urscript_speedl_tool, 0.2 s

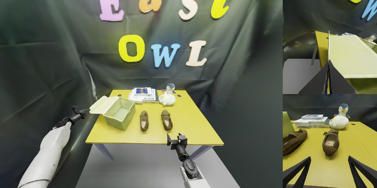R 253 633 292, -4 21 98, 100 0 4, 89. L -506 593 509, 38 19 90, 89 -34 -30, 1. Base. Camera 739, 0 61 79, 100 0 0

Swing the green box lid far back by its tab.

speedl(in_tool([0.000, 0.000, 0.000, 0.00, 0.00, 0.00]), a=5) # right
rq_move(2) # right
speedl(in_tool([-0.035, -0.010, 0.001, 0.00, -0.01, -0.16]), a=5) # left
rq_move(255) # left
set_base([0.000, 0.000, 0.00])
